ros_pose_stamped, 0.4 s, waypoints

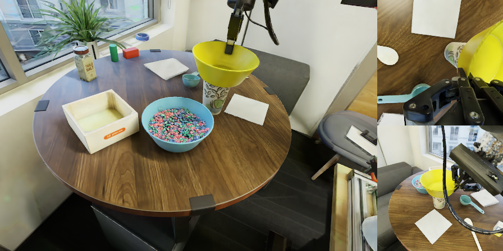R 604 -80 162, -11 41 -91, -24 87 42, 4. Camera 409 500 391, 34 -66 -67, -85 -53 9
pose: {position: {x: 0.6044, y: -0.0800, z: 0.1617}, orientation: {x: 0.130, y: -0.967, z: -0.215, w: 0.030}}
gripper: {position: 0.0037}

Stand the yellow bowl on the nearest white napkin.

pose: {position: {x: 0.6044, y: -0.0800, z: 0.2017}, orientation: {x: 0.123, y: -0.968, z: -0.215, w: 0.029}}
gripper: {position: 0.0002}
